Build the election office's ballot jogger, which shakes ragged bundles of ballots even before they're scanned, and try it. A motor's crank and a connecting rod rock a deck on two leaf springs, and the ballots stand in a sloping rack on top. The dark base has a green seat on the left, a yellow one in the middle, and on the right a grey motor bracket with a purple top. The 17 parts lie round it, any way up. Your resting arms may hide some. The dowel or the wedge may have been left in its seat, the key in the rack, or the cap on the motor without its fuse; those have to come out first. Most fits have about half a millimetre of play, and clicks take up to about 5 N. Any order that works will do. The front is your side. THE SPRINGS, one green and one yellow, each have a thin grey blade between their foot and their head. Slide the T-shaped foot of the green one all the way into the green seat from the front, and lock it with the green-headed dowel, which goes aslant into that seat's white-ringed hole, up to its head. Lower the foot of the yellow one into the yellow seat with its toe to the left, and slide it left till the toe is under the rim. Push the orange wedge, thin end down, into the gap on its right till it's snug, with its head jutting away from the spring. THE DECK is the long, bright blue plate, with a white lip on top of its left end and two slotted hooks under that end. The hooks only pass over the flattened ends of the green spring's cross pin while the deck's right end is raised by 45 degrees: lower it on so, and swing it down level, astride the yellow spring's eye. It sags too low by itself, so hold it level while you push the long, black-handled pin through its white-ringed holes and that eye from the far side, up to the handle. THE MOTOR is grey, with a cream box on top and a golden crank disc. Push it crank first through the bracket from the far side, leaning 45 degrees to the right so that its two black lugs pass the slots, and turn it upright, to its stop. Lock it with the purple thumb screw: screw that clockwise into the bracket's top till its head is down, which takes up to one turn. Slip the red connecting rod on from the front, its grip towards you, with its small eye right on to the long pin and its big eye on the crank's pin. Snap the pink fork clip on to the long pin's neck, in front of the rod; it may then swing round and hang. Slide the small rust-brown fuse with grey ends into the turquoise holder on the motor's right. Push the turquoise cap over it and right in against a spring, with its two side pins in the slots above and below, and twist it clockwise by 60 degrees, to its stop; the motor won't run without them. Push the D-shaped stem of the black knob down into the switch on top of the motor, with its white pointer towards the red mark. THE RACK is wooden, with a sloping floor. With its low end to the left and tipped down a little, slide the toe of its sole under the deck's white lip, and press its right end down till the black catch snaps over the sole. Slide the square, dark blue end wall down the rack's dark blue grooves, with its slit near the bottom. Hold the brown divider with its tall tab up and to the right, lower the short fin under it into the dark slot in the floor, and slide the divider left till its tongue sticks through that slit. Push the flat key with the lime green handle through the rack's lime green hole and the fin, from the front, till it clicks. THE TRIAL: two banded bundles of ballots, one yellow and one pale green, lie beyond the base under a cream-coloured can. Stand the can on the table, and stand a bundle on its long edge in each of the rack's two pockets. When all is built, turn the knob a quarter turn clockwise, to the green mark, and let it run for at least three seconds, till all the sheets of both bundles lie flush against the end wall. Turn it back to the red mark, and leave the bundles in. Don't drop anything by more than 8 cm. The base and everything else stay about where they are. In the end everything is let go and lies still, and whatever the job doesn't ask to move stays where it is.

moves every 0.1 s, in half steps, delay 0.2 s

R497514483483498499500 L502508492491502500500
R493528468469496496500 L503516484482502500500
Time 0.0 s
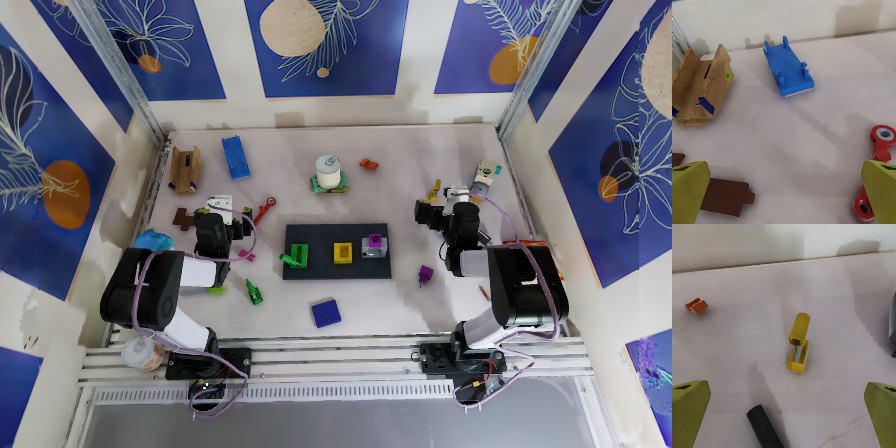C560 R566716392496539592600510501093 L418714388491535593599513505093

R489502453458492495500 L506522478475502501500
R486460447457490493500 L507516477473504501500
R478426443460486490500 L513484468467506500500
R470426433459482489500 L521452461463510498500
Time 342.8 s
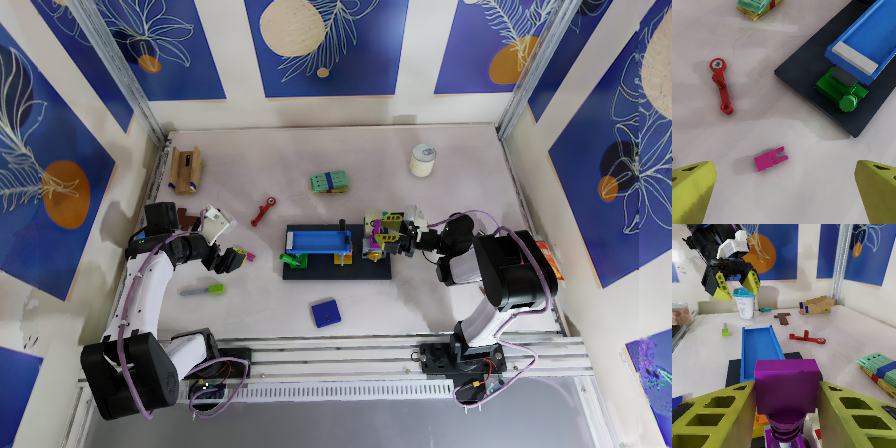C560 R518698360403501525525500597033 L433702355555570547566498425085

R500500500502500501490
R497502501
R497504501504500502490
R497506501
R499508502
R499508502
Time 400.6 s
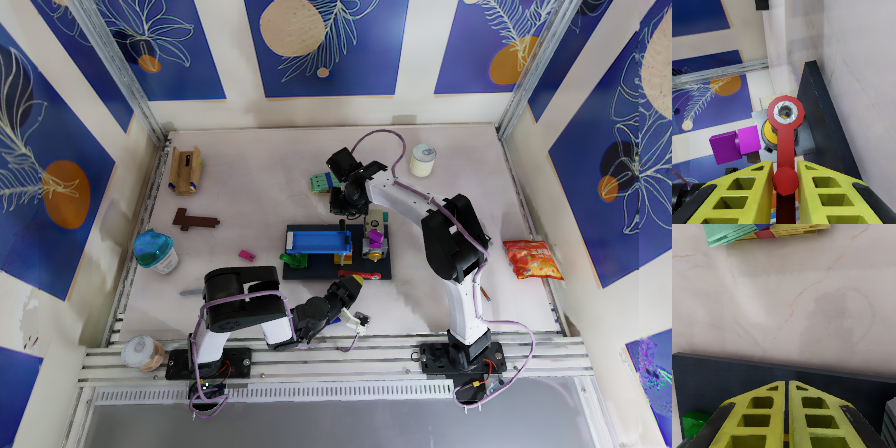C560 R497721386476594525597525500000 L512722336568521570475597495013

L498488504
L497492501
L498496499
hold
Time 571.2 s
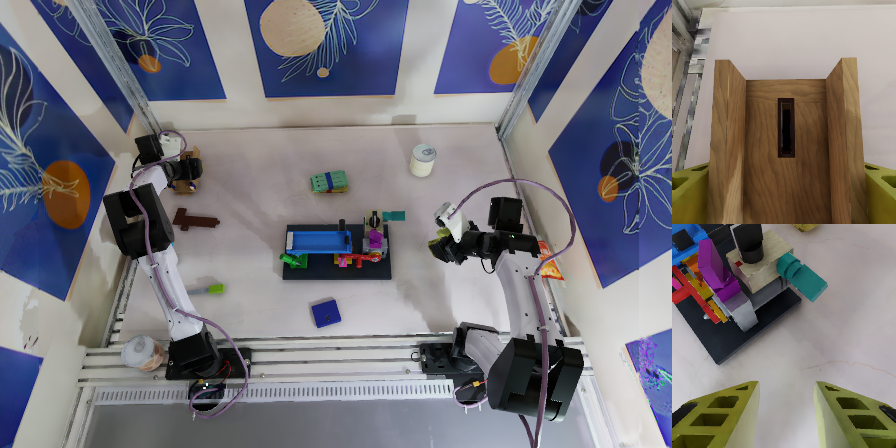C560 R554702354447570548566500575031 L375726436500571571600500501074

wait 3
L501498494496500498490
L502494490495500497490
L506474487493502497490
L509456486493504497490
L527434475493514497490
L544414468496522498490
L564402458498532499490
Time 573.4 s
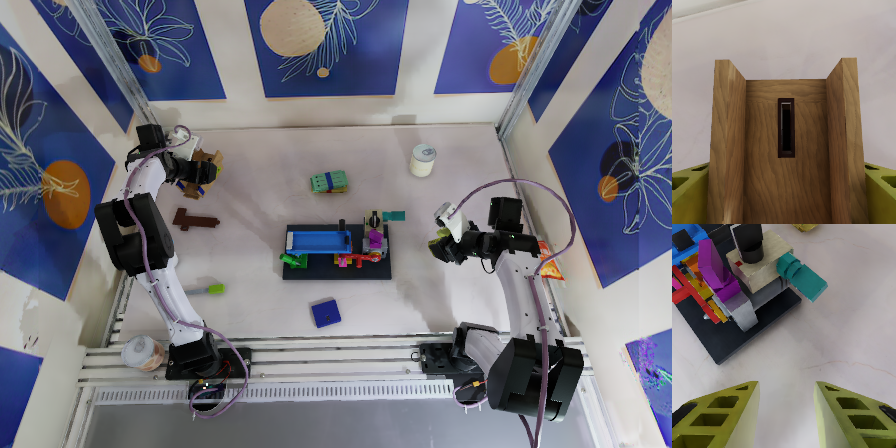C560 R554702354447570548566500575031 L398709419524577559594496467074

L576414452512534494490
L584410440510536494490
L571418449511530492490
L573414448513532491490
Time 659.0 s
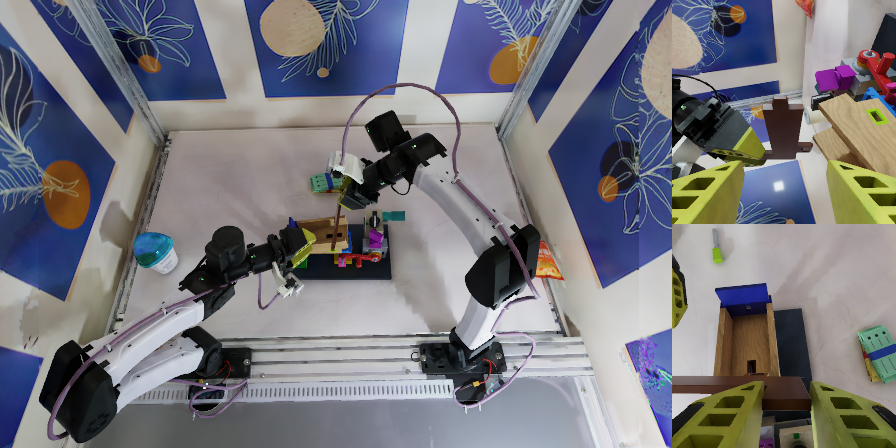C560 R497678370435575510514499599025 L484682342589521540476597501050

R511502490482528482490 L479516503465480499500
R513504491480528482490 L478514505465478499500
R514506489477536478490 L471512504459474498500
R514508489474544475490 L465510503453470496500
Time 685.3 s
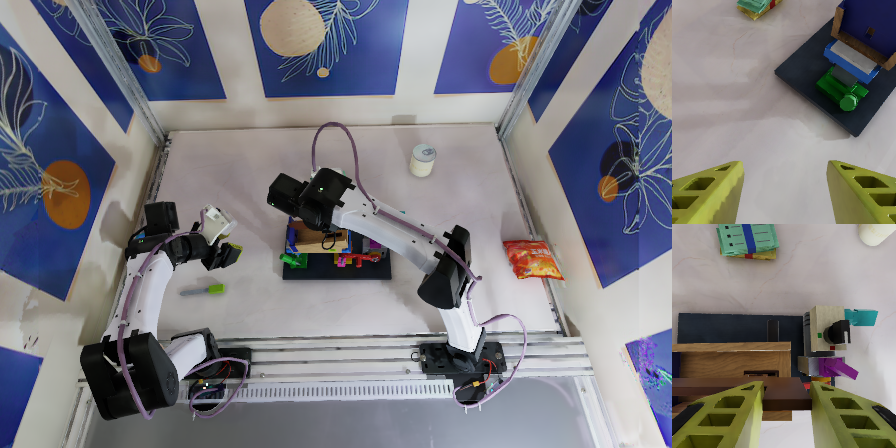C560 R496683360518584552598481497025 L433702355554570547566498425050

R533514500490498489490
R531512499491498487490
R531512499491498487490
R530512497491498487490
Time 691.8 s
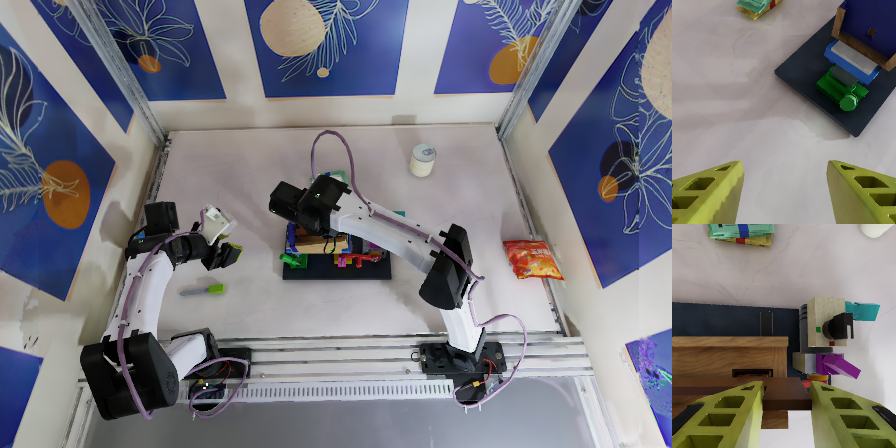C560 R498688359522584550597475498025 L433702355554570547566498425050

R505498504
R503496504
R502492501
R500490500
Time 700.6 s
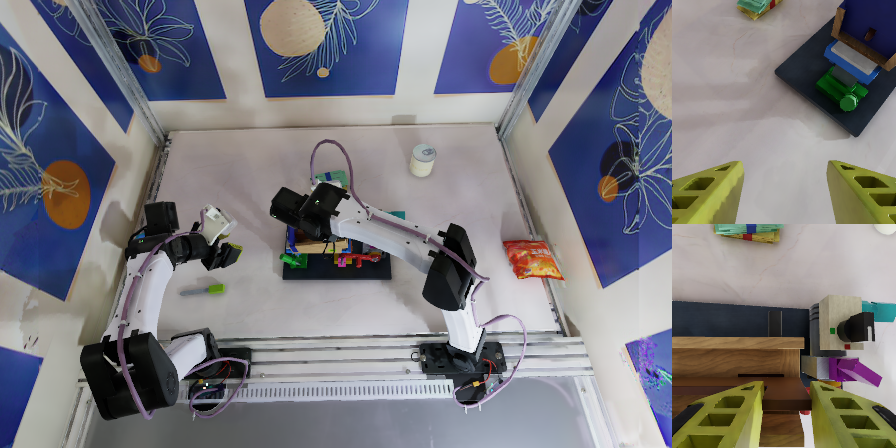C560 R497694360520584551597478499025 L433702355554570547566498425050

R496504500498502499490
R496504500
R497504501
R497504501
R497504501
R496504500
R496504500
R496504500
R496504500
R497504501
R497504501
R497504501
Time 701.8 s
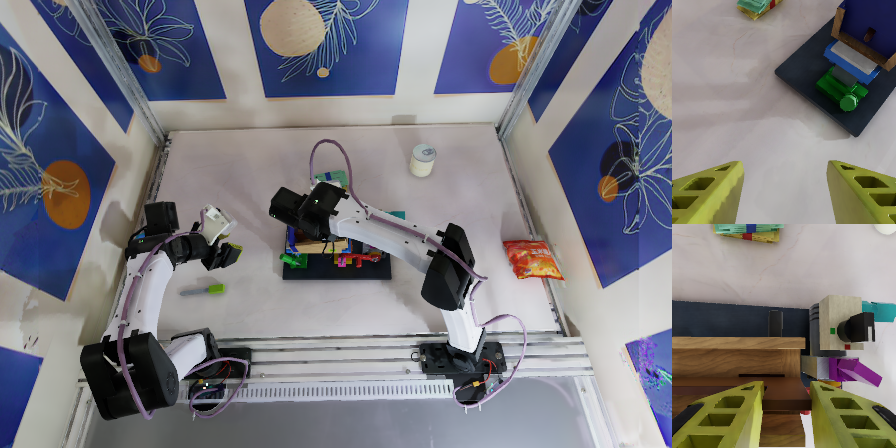C560 R496694360520584550597477499025 L433702355554570547566498425050

R496504500
R498504499
R498504499
hold
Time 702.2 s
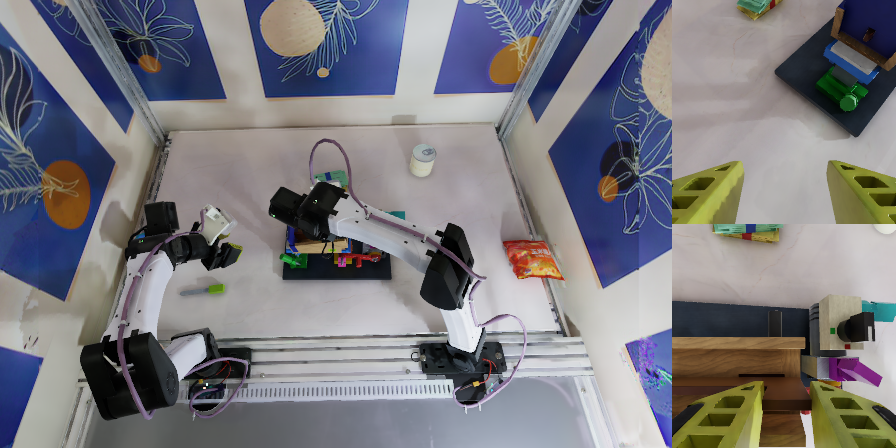C560 R496694360521584550597477499025 L433702355554570547566498425050

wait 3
R499502497498500499526
R497500496498498499526
R501498494499498497523
R502486490
R502472481
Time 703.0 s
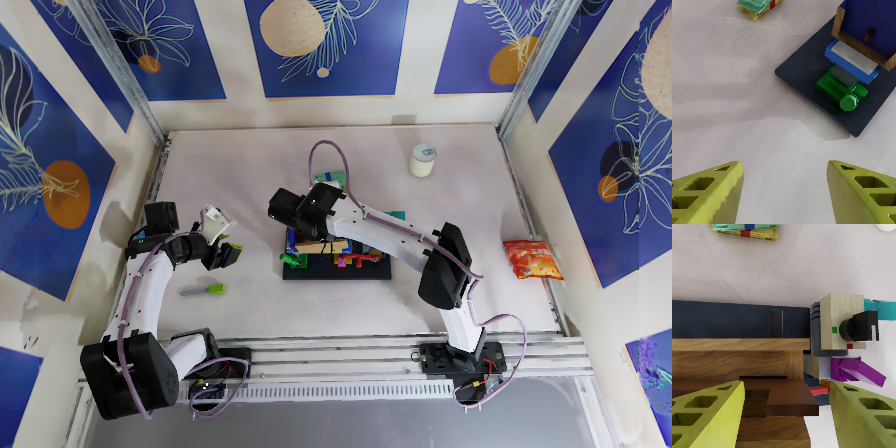C560 R496695360522584550597476498050 L433702355554570547566498425050

R503460475501498498500
R498444466502498501500
R496432463504496502500
R499438464504496502500
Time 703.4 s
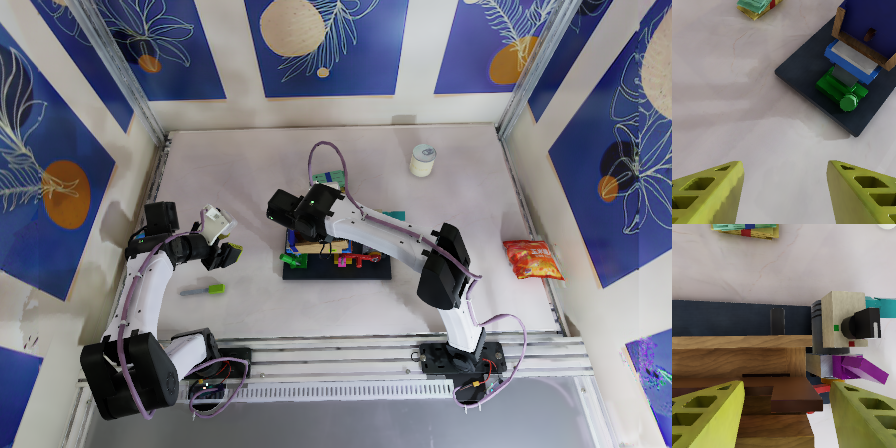C560 R495694359521584550597477497050 L433702355554570547566498425050

R501450470504494502500
R509464477
R514470485
R515472487
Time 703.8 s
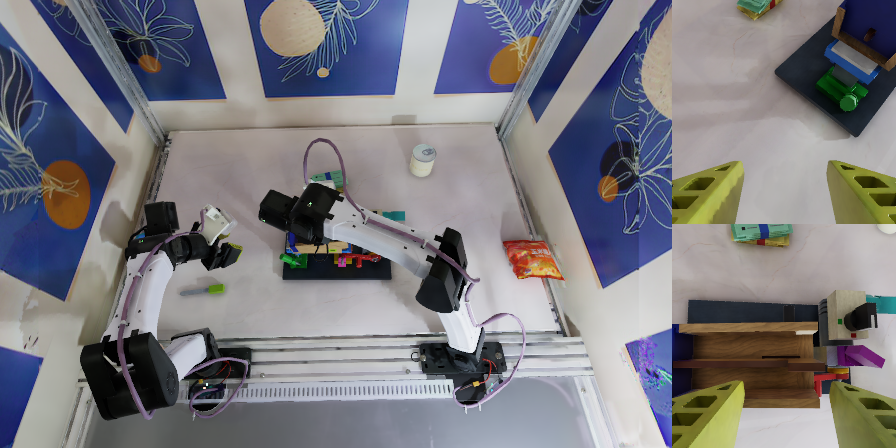C560 R492688356517584552598482498050 L433702355554570547566498425050

R514470489
R514472489
R514472489
R513474491
R512476494
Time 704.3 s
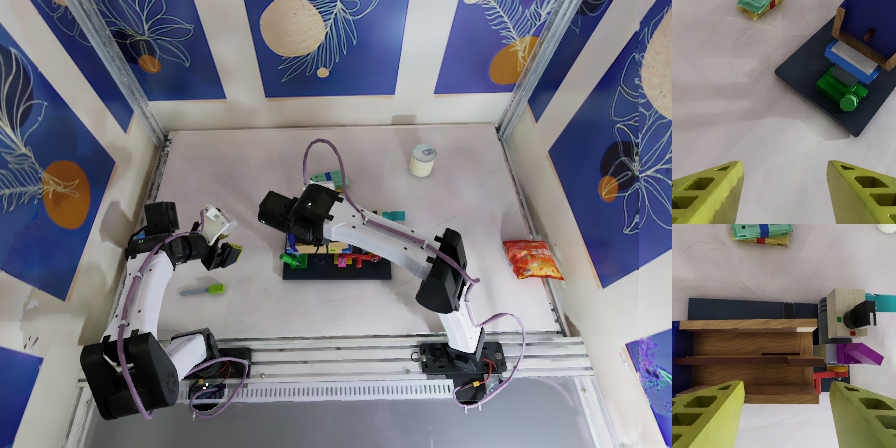C560 R492688355517584551598481498050 L433702355554570547566498425050

R510478498
R506480501
R504482500
R502488501
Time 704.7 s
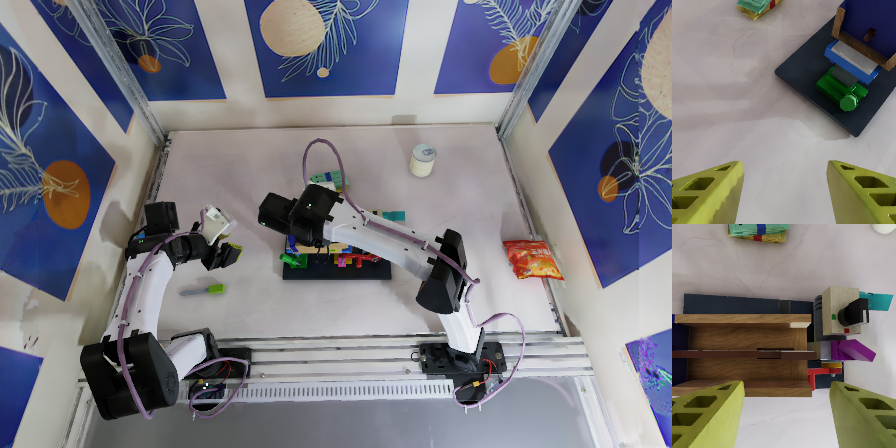C560 R493686354518584551598480499050 L433702355554570547566498425050

R500494500
hold
R497504501
hold
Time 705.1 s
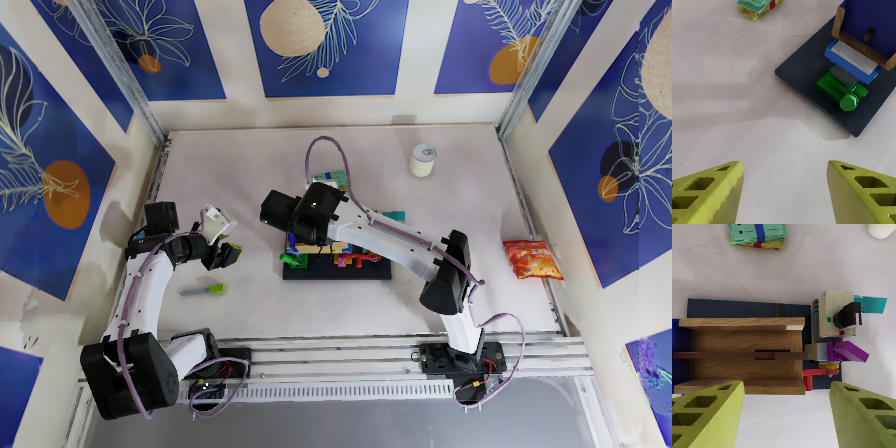C560 R493684354517583553598481498050 L433702355554570547566498425050

hold
hold
hold
hold
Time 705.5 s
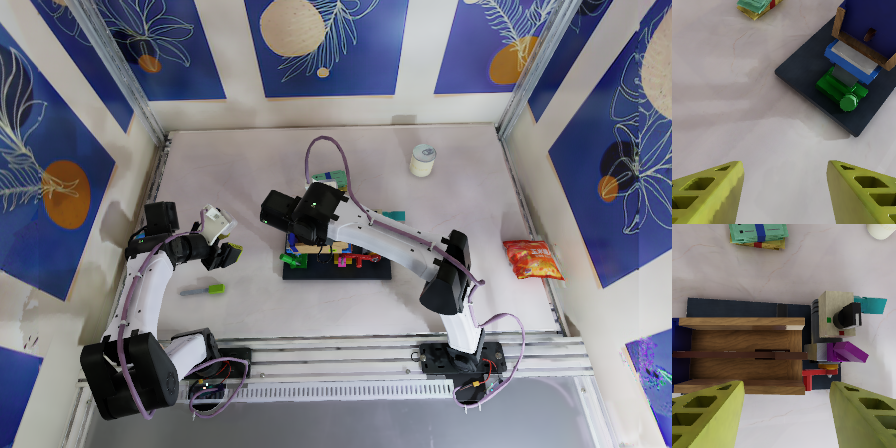C560 R493684354517583553598481499050 L433702355554570547566498425050

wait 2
R482508487498494504505 L494494488489492499500
R467514476495488506505 L489486477476484500500
R448522455491480509500 L480462473471476501500
R437530441488474512500 L472438476470470503500
R434536433487472514500 L468432474469468505500
R434538429485470513500 L467432471469468505500
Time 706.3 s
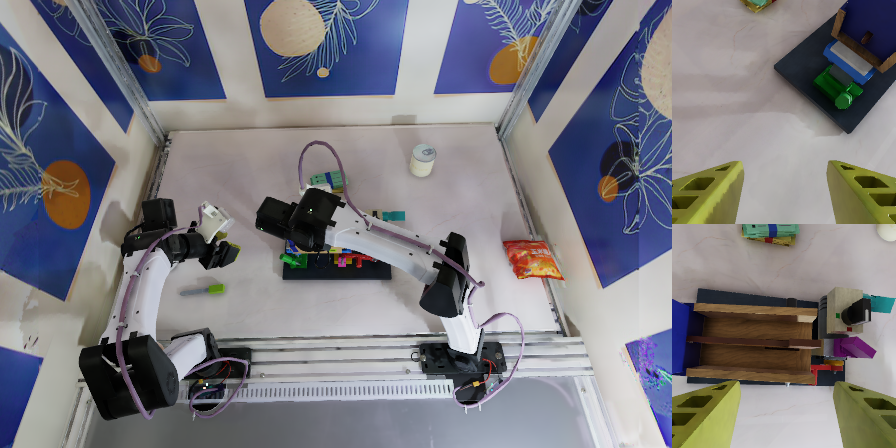C560 R490685350513584553598481506055 L431698354552573545570494429050

R435532427484470515500 L468434469467466504500
R433530426486470515500 L467434471467466504500
R449524445487478514500 L473456474472472502500
R450524443488478512500 L473456478476472504500
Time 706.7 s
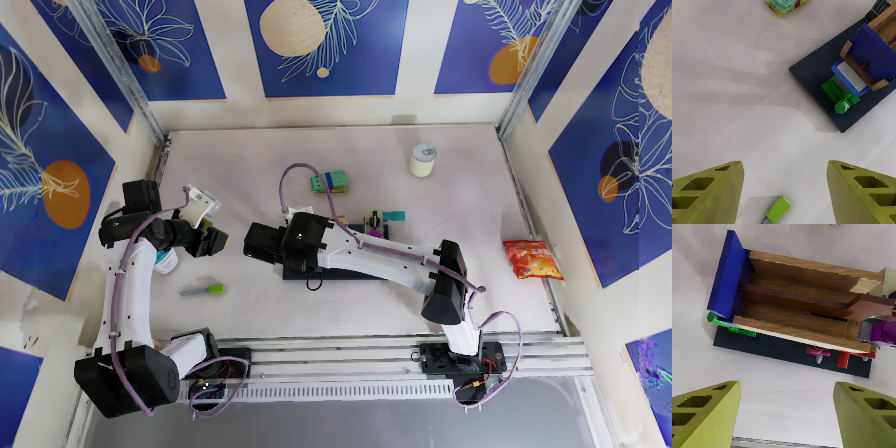C560 R481689339503587550596483522055 L427684353543578546579491440050

R448526442488476512500 L469450481478472505500
R442532430486472511500 L465432490481470507500
R450530438486476511500 L469442490484474506500
R446530437486474511500 L467462491486470507500
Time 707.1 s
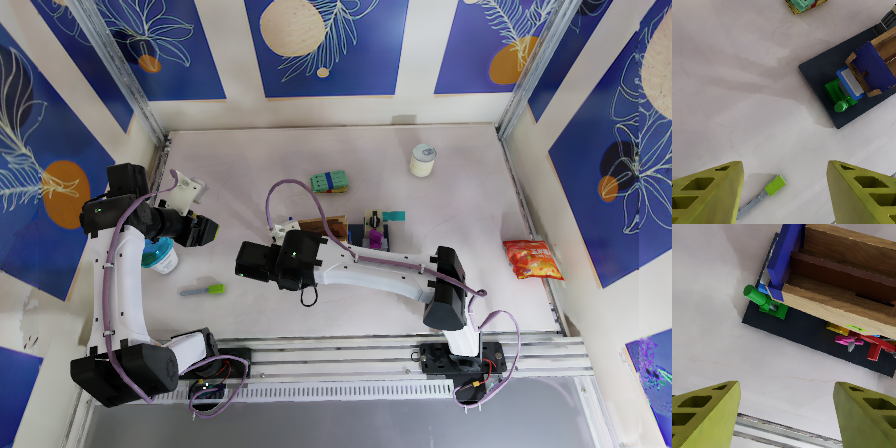C560 R474692331495588547593487534055 L423674353536582545586489450050

R442534435484472510500 L462476495486468507500
R436538425485468508500 L455472505489464508500
R445538438486474507500 L462478506492470507500
R448542442487476505500 L454508509494462508500
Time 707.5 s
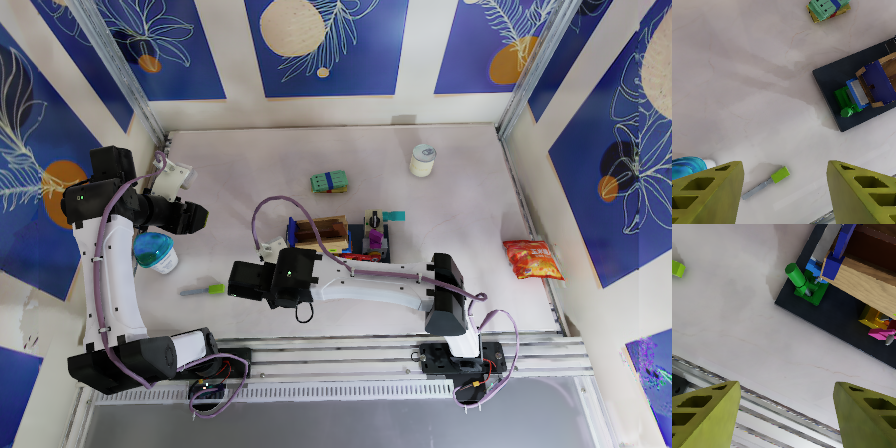C560 R468693321486590542588492547055 L419665354529584547591491460050

R446548446485476504500 L444538511495454511500
R443554442486474502500 L435564511495448511500
R440558436486472502500 L433572510496446514500
R448552446488476503500 L441552512501454512500
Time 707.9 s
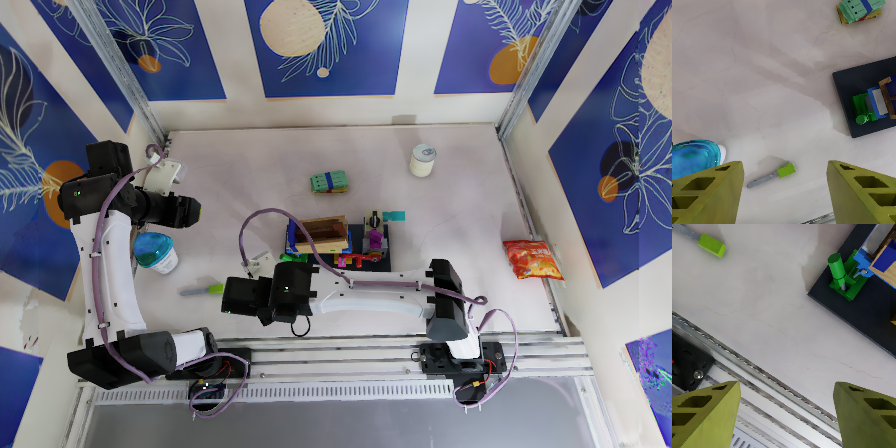C560 R463694313478590537582496558055 L414667356519586547597492475050

R446548455487476505500 L447550510503458512500
R445548463487474505500 L448556506501458512500
R452548471488478503500 L456544504502466510500
R448552464488474503500 L465536499500474509500
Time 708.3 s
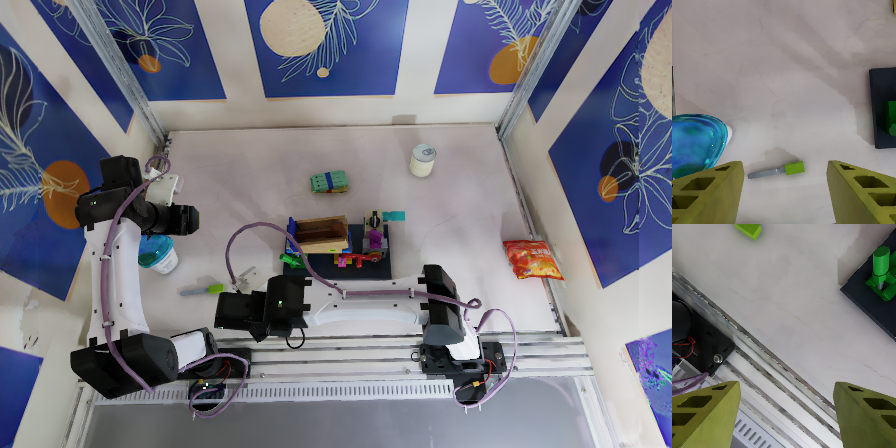C560 R458696307473591531574499567055 L408679355507589545600495495050

R444550460488470503500 L475528497501482507500
R440550472487468505500 L480520495501488507500
R439552489486466507500 L484510497502490505500
R438546504487466509500 L484498501504492506500
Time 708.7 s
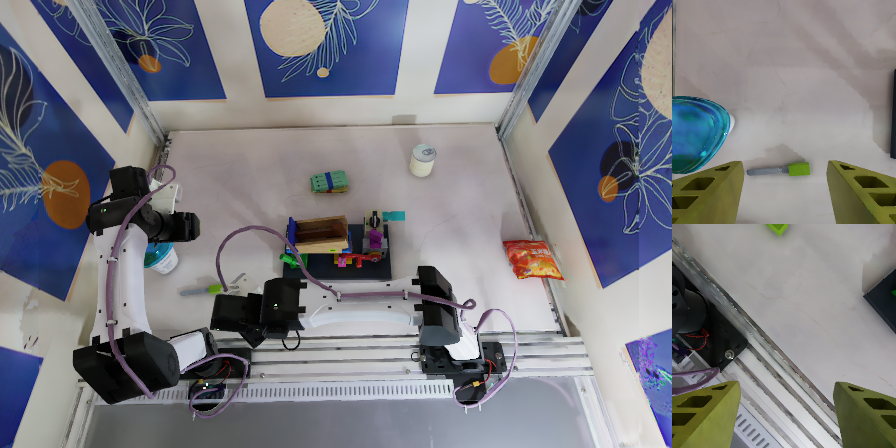C560 R454699304470592526566500575055 L405686354502591542600495504050

R439542513488466512500 L484498501504492506500
R434552537490460513500 L487498500504492506500
R429562551490452515500 L487498500504492506500
R425568560493448519500 L487498498502494505500
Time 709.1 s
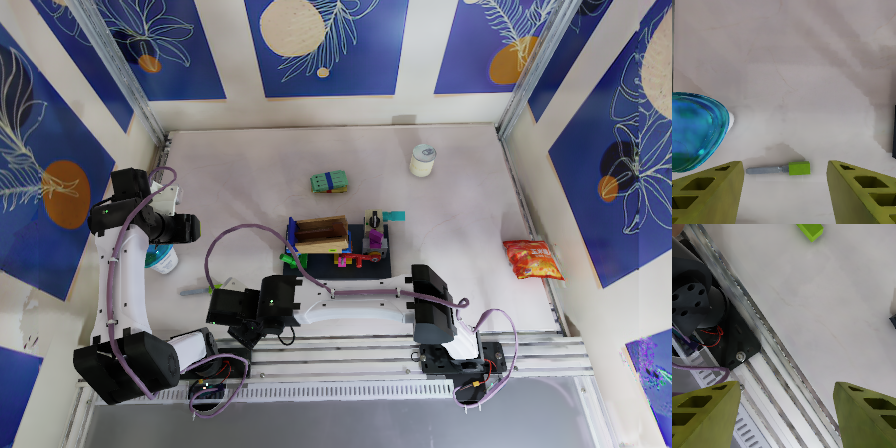C560 R448701304464591519554504584055 L405687354502591542600496505050

R425570560494444522500 L491500500
R423566554497442525500 L496502500
R423562550500440529500
R424560548502440532500
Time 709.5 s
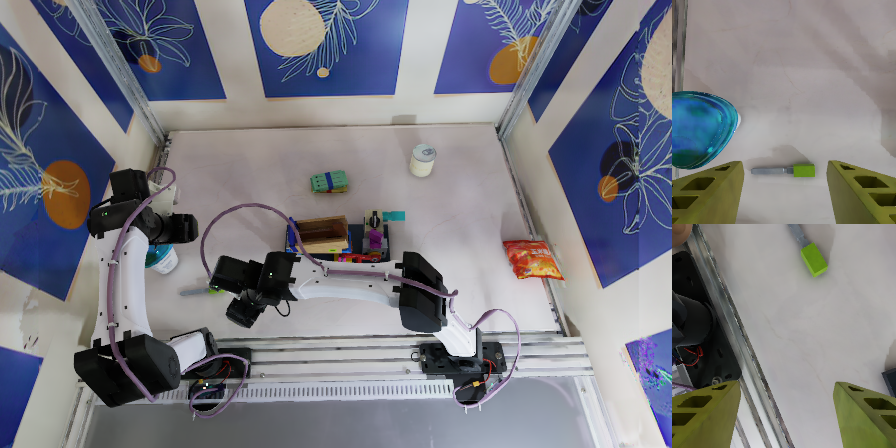C560 R441706316456589511536506593055 L403686354498590543600498508050

R428558548506442534500
R430558549510446536500
R433558548511448534500
R446548530507460528500
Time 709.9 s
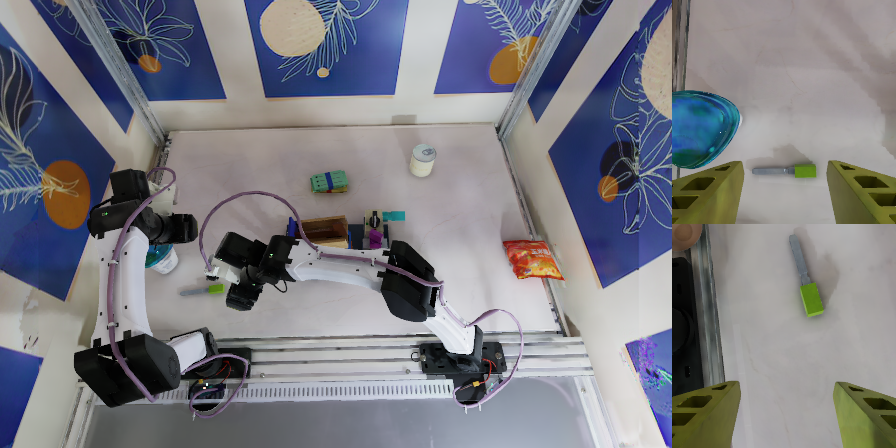C560 R434712326445584503512505599055 L403687354498590543600498508050

R451548523504468524500
R452540522502474523500
R454538522500478522500
R456542514498484519500
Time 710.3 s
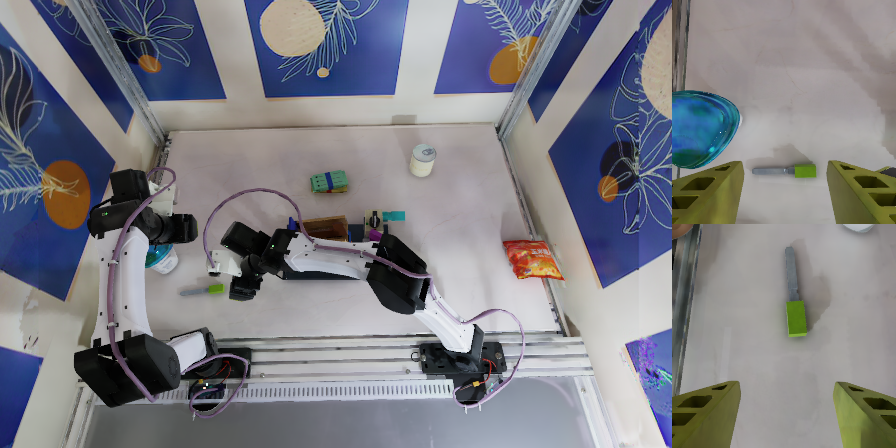C560 R429718333439579498496499600055 L403687354498590543600498508050

R459534512497490516500
R457524506495492515500
R457520502495492515500
R460520501493492514500
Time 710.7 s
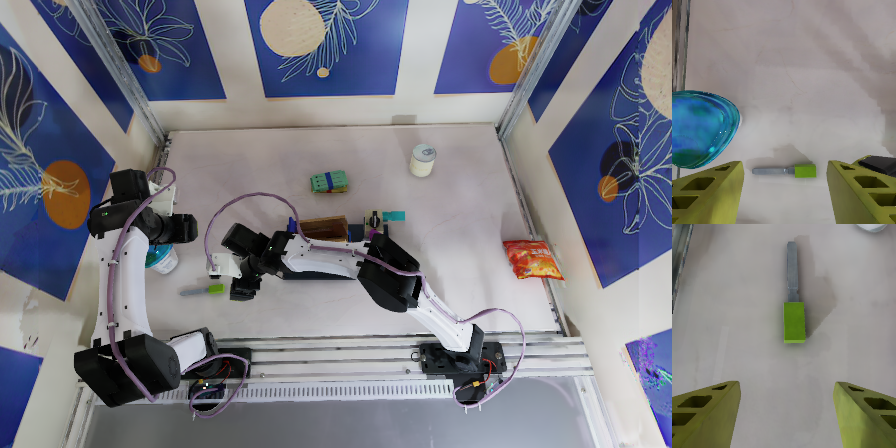C560 R427723334438579496491497600055 L403687354498590543600498508050

R465528499492494512500
R467530500492494512500
R470528499492494512500
R470522499492494512500
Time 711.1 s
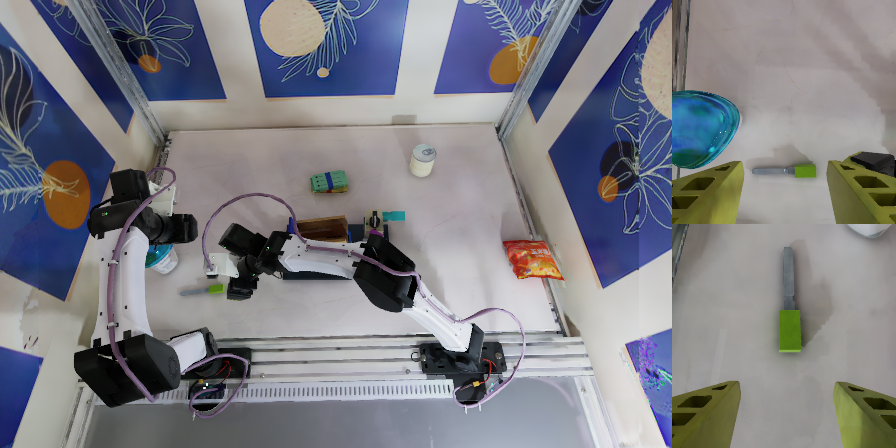C560 R425725335438578497491497600055 L403687354498590543600498508050

R470516499494494513500
R471512500493494514500
R475514497492494512500
R475514497492494512500
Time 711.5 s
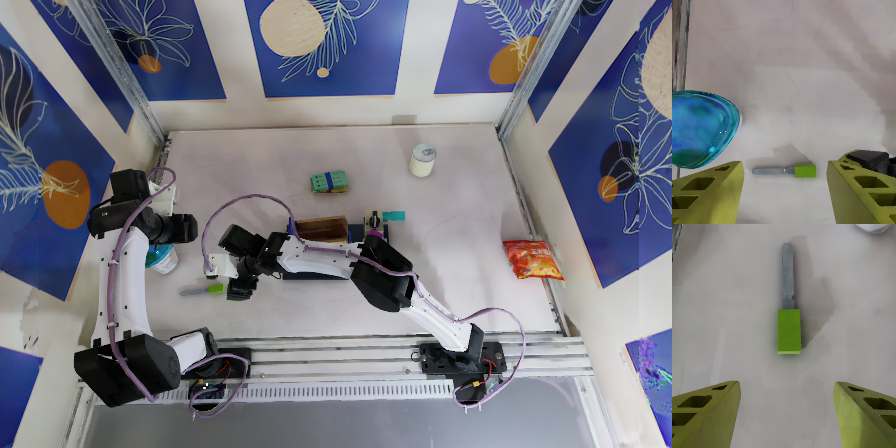C560 R424726335438578497491497600055 L403687354498590543600498508050

R475516497492494512500
R479514499493496510500
R483506499496498509500
R487494500498498508500
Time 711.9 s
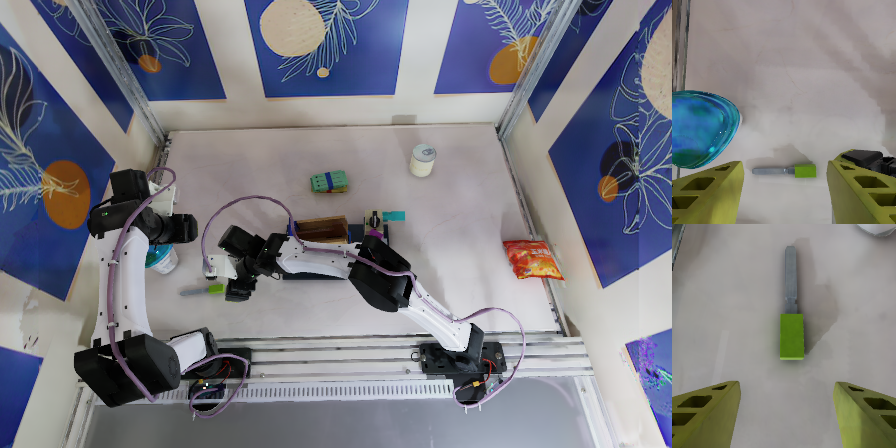C560 R423728334437577494489499599055 L403687354498590543600498508050

R490488502499500506500
R496492503
R499496502
hold
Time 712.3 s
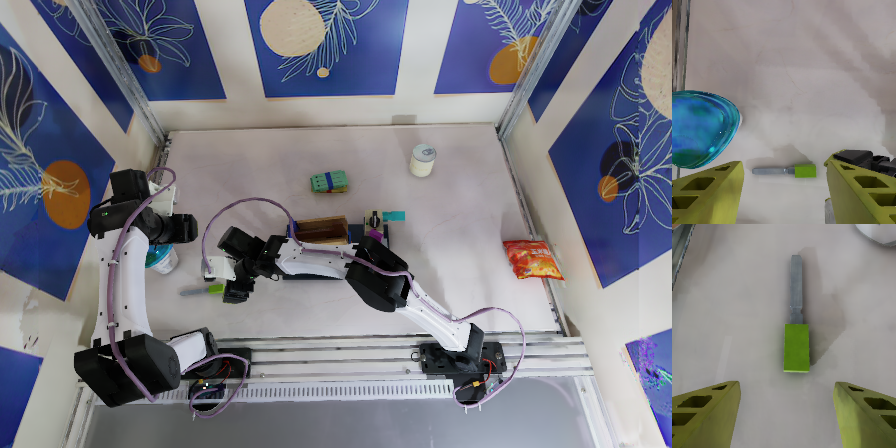C560 R421728334434575492487499599055 L403687354498590543600498508050

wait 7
R504502502
R502502505
R499504511500502500500
R495510515
R493520519502504501500
R489532510
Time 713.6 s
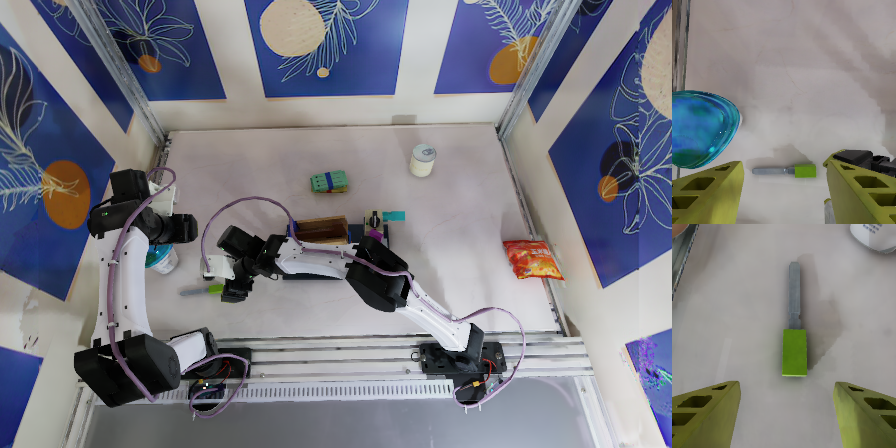C560 R420727334433574492488499599055 L403687354498590543600498508050

R487540500498500499500
R486532498
R483526499
R481518498
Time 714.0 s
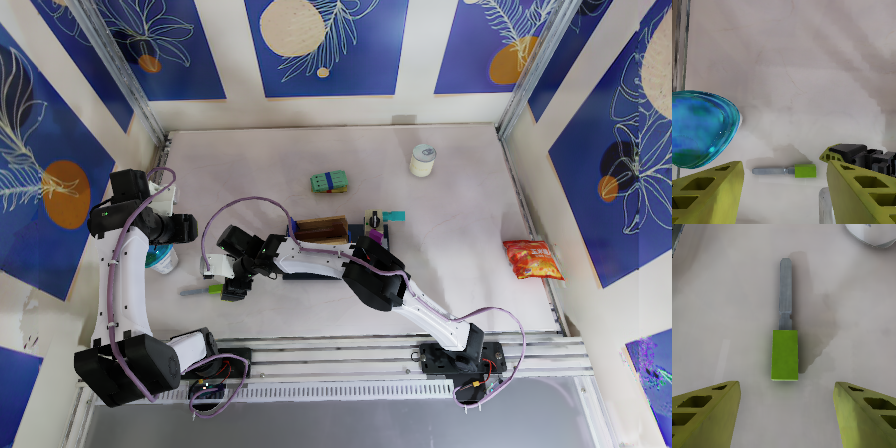C560 R419730336433574493489500599055 L403687354498590543600498508050

R480514499
R483518499
R484520497
R486520496
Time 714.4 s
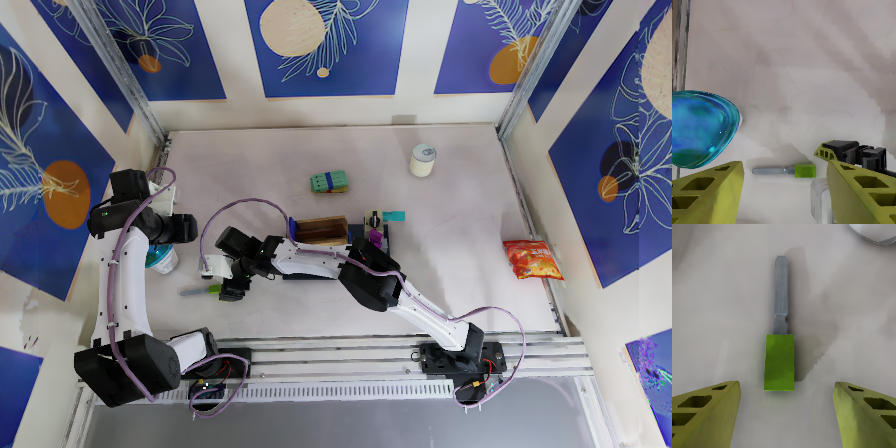C560 R417732337433574493489500599055 L403687354498590543600498508050

R487518494
R488518492
R488514492
R491514491
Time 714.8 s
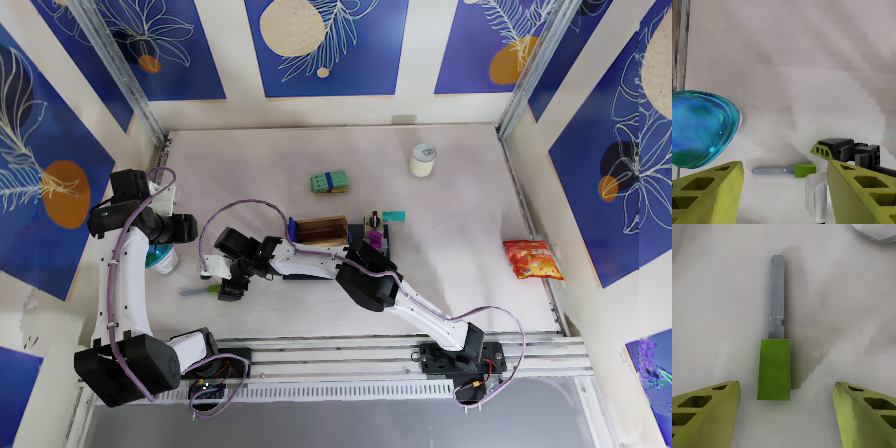C560 R416734337433574493490500599055 L403687354498590543600498508050

R494514490
R494514490
R494514488
R494514488
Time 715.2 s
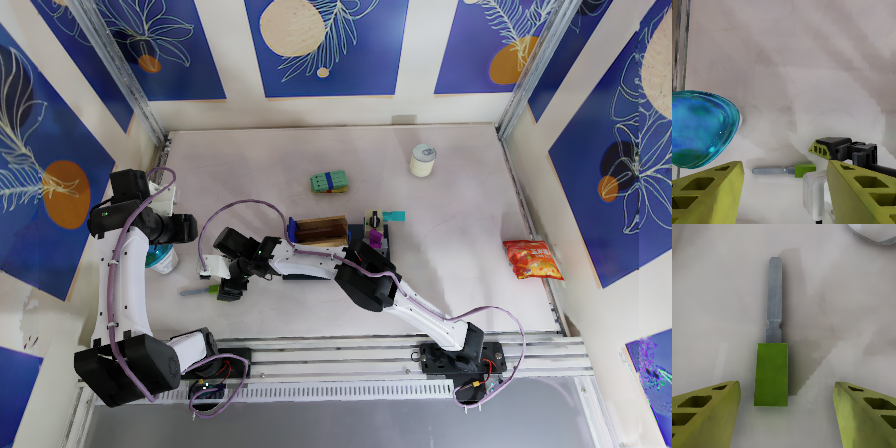C560 R415734337432573493490500599055 L403687354498590543600498508050

R496510489
R495506491
R498504495
hold
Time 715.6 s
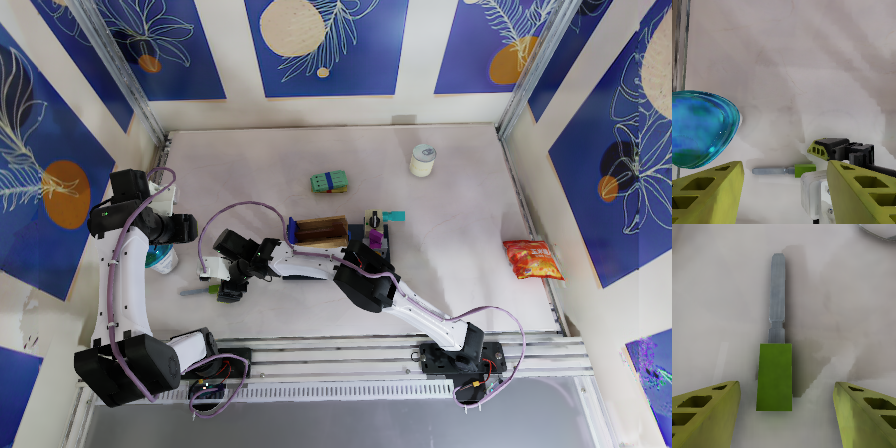C560 R414736336433573493489500599055 L403687354498590543600498508050

R501502503
R503504504
R504504502
R504504502
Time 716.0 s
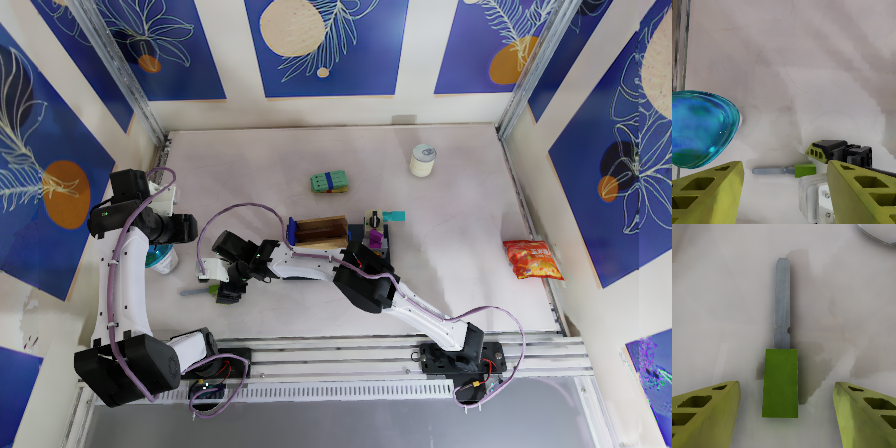C560 R414736336432573493489500599055 L403687354498590543600498508050

R504504502
R502504501
R502504501
R502504501
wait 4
R502500501501500498460
R502500501501500498460
R502500501501500498464
R502498501500500500480
R502498501500500500480
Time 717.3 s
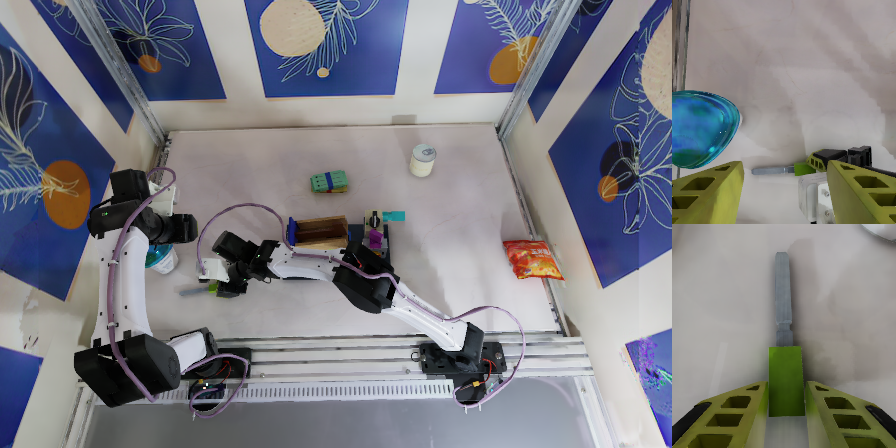C560 R414736336432573493489499599020 L403687354498590543600498508050

R502500501500500500481
R502500501
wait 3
R505494498499500497490
R510490498498502495490
R514476498497506492490
R519460498494510488490
R532452498490524484490
R545444495485534480490
R561442489484542477490
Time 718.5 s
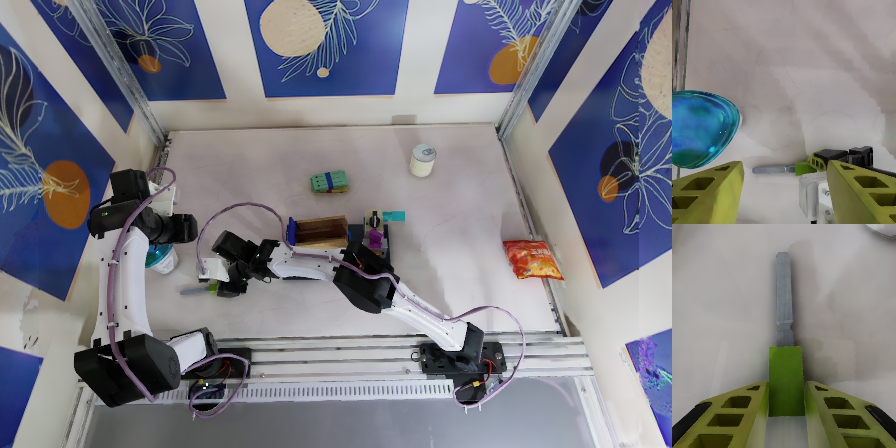C560 R415736336434575493491501600019 L403687354498590543600498508050

R572442483483548474490
R579442478484552473490
R579444478485552475490
R580446476487554476490
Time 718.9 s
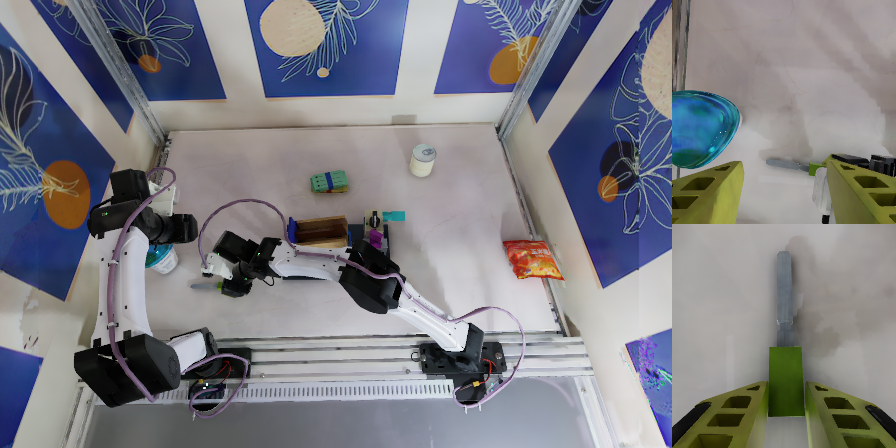C560 R422733336442582500511508599019 L403687354498590543600498508050

R584446478489554477490 L500498500
R585446480493556477490 L510500502503508499500
R586446481495556478490 L519502502503516499500
R589446480499558479490 L533506500504530497500
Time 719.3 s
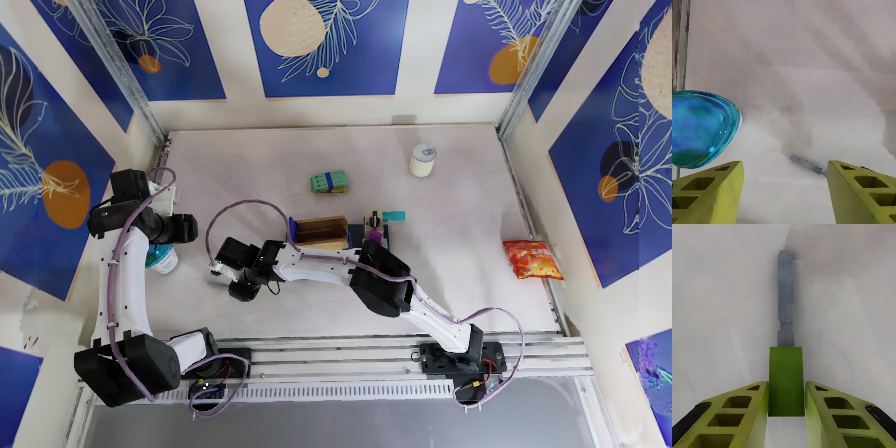C560 R432730332453588507535511593019 L403687354498590543600498508050

R591446481501558480490 L550508502507544494500
R594444480503558484490 L566510500511554492500
R594442483505560485490 L574508502513560491500
R596442484509560486490 L578506504515562492500
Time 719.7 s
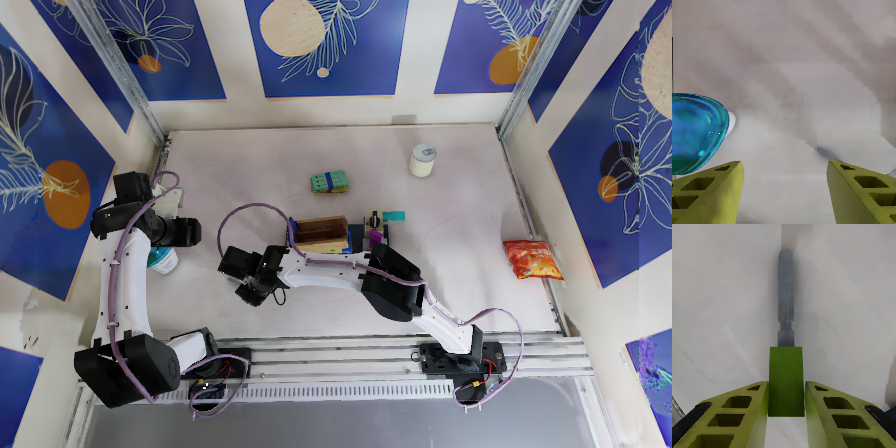C560 R442728329466593516558508581019 L406689353503591541600497498050

R594440485512560488490 L576504507518564491500
R597442486516560490490 L576506507519562489500
R599442487518560491490 L577506506521562488500
R603442489523560493490 L579504506521562488500
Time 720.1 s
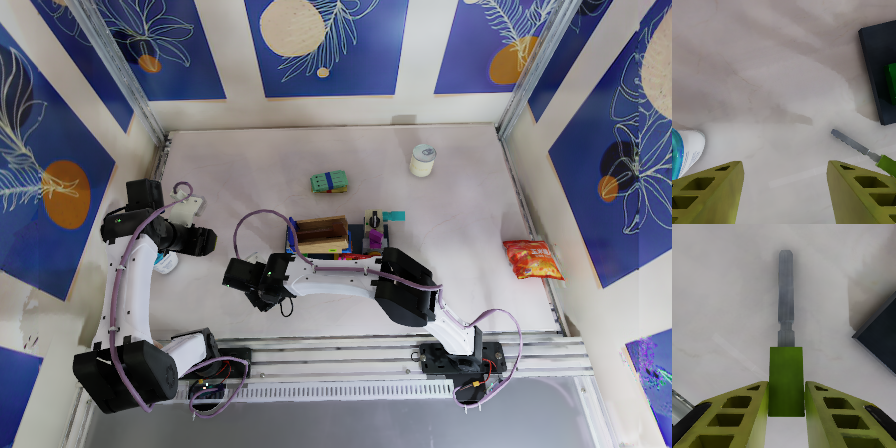C560 R452724326478594525578501563019 L416693351518590539596494472050

R604440490527560495490 L579502506524562487500
R607440489529558499490 L579502506525562485500
R606438491532556502490 L580504505525560485500
R608438492536554504490 L581502503527560484500
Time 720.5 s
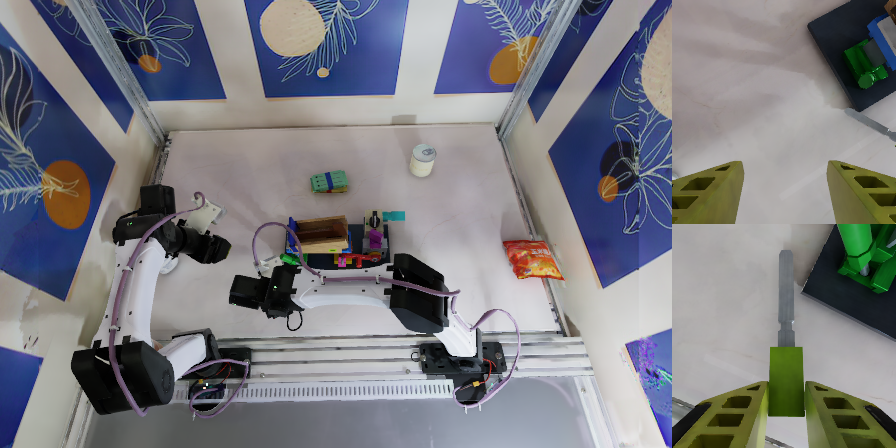C560 R463721323488592537591495540019 L426696350532587537584491447050

R609438494539554507490 L581502503528560482500
R609440494541550511490 L581502503528560482500
R611440495543546512490 L581502503529560481500
R603442498541538513490 L581504503527558480500
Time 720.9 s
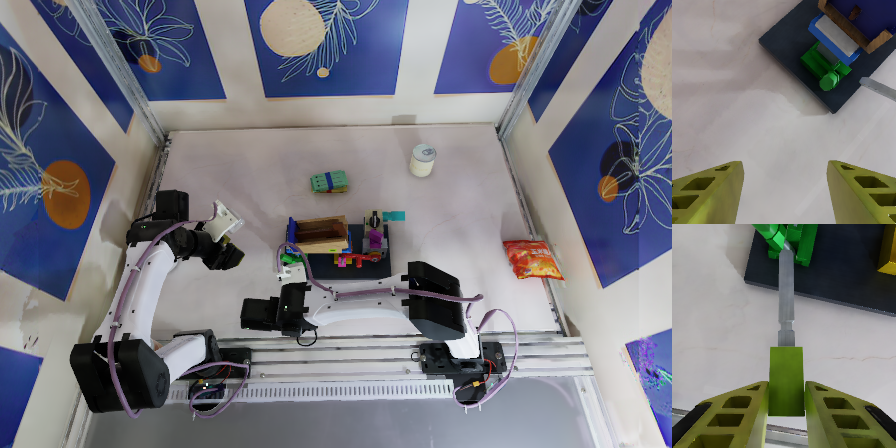C560 R474717319496586550598495516019 L436700349546583532567492426050

R592444502537530511490 L576506503526554479500
R574450507530522507490 L561500502520542481500
R559456515525514503490 L555498502518536482500
R549460519519508498490 L548498501515532483500
